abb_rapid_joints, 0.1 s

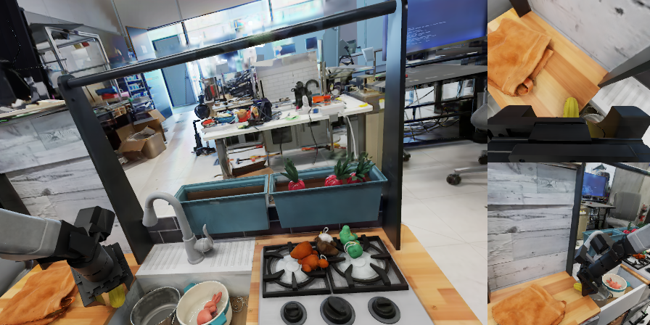R joints 9 159 108 -10 -21 -32, 539 120 125, 39 42 -82, 72 -69 -1, 53. Camera 203 -352 573, 90 23 -38, 16 -97 -20
MoveAbsJ [8.6,159.5,108.2,-10.1,-20.8,-32.4], vmax, fine, tool0;
g_MoveTo 52.6;

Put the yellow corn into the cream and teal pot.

g_MoveTo 12.4;
